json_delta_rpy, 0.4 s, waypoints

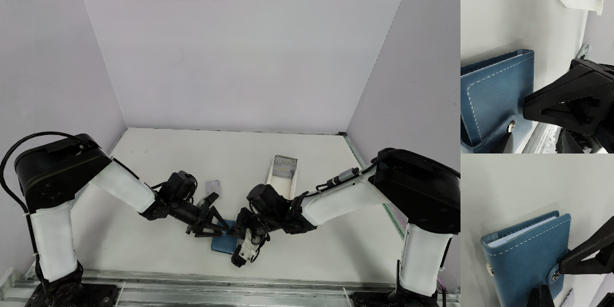R 191 7 29, 16 67 -73, 16 71 69, 0. L 186 44 48, -18 -86 -48, -6 -48 88, 41. Camera -183 19 664, 76 0 -65, 2 -100 2

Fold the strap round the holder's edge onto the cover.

{"right": {"position": {"x": -3.7, "y": -5.0, "z": -4.8}, "rotation": {"roll": -1.5, "pitch": 0.5, "yaw": 0.1}}, "left": {"position": {"x": 7.0, "y": -4.9, "z": 3.2}, "rotation": {"roll": -0.3, "pitch": -1.2, "yaw": 0.5}, "grip": 0.45}}
